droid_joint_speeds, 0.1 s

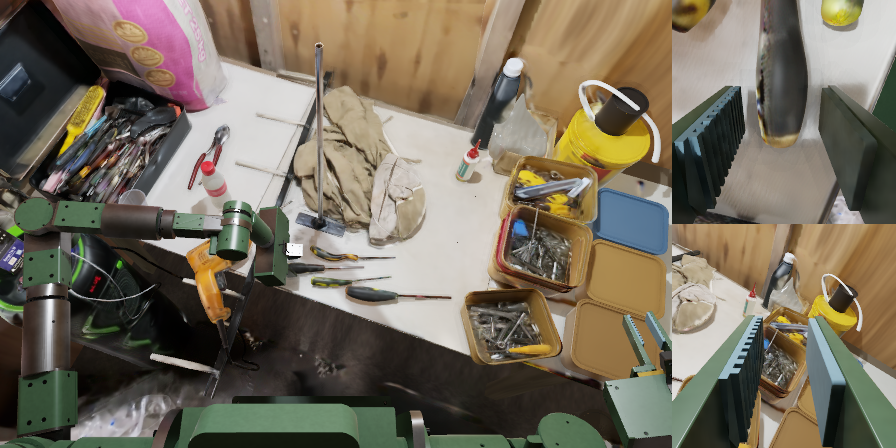R joints 145 18 -44 -132 123 101 34, 180 -477 417, 94 -3 -34, 9 -94 33, 22. L joints -5 79 6 -103 -94 68 0, 413 38 31, 0 -27 -96, -100 1 0, 38. Camera 36 -49 1034, 43 -2 -90, 0 -100 2

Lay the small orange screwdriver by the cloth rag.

[0.00, 0.00, 0.00, 0.00, 0.00, 0.00, 0.00, 0.76, -0.08, -0.03, -0.08, 0.00, -0.11, 0.07, 0.03, 0.55]
